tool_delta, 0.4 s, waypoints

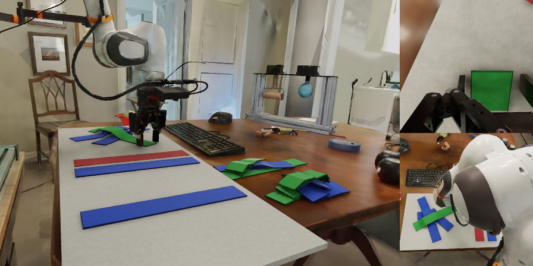R -149 221 816, -1 100 0, -53 0 -85, 68. Camera 249, 1 22 98, 100 -5 0

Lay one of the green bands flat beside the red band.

R500500497500500500468
